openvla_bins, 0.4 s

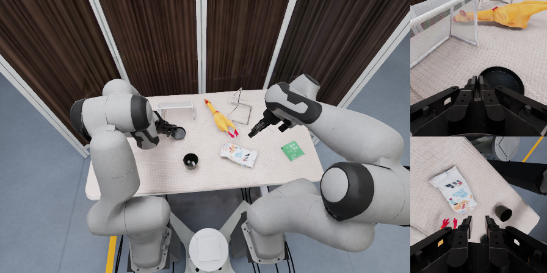R 215 -15 1034, -48 55 68, -64 32 -70, 22. L -176 -51 1303, 66 -5 75, 56 71 -44, 4. Camera 1113, 0 -53 -85

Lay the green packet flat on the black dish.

179 114 165 116 137 177 66 127 119 107 127 128 128 58
